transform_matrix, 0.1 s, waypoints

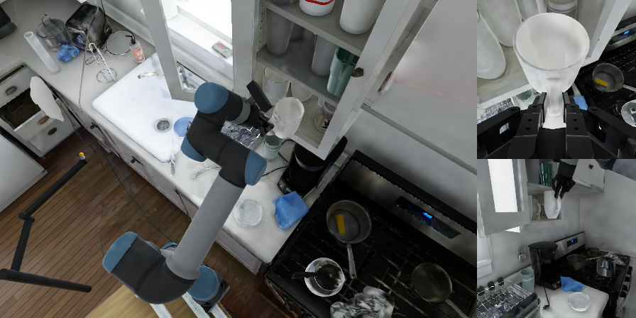R 475 102 651, 57 -26 -78, -42 -91 0, 18. Camera 3 -178 1457, 35 29 -89, 64 -76 0
matrix: 0.711 -0.416 0.567 0.475 -0.324 -0.909 -0.261 0.102 0.624 0.002 -0.782 0.651; gripper: 0.018

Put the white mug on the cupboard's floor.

matrix: 0.710 -0.412 0.570 0.494 -0.322 -0.911 -0.258 0.101 0.626 0.000 -0.780 0.651; gripper: 0.000
